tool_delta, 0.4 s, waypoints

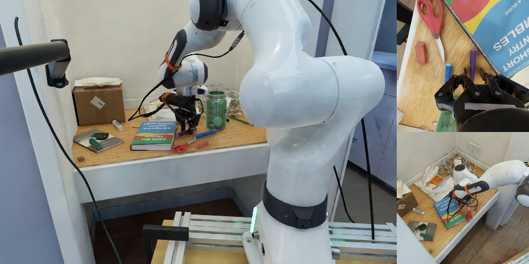R -51 468 1117, -1 100 0, -75 0 67, 43. Camera 482, 0 39 92, 100 0 0

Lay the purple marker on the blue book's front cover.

R500499498500500500499
